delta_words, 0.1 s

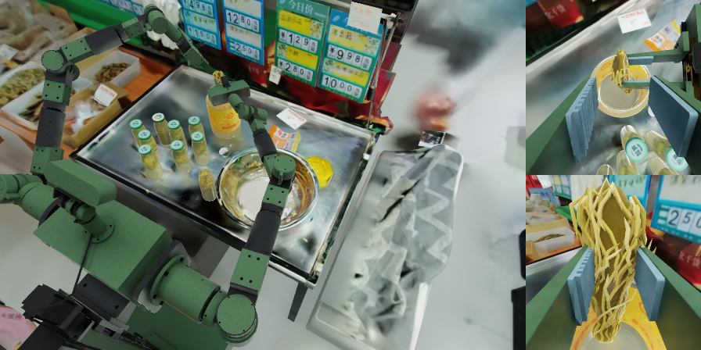R -178 815 1077, -39 21 90, 92 0 40, 29. L -222 737 1069, 47 85 24, 46 0 -89, 40. Camera 1109, 0 81 59, 100 0 0

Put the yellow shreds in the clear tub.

R right 1 up 3 tipaway 0 close 13 L right 7 down 5 away 6 tipaway 0 close 1
